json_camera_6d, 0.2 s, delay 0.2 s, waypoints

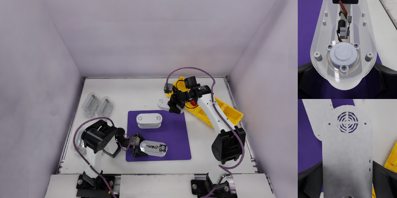R 131 35 924, -67 21 71, 29 -81 51, 70. L -10 298 959, 98 20 1, -16 80 -59, 61. Camera 989, -1 -55 -84
{"right": {"position": [0.131, 0.035, 0.924], "rotation": [-0.688, -0.544, -0.481, 0.285, -0.812, 0.510], "gripper": 0.070}, "left": {"position": [-0.010, 0.298, 0.959], "rotation": [0.120, -0.573, -0.810, -0.156, 0.795, -0.586], "gripper": 0.061}}

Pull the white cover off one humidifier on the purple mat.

{"right": {"position": [0.158, 0.060, 1.001], "rotation": [-0.692, -0.538, -0.481, 0.249, -0.804, 0.540], "gripper": 0.030}, "left": {"position": [-0.015, 0.302, 0.969], "rotation": [0.152, -0.610, -0.778, -0.116, 0.771, -0.626], "gripper": 0.020}}
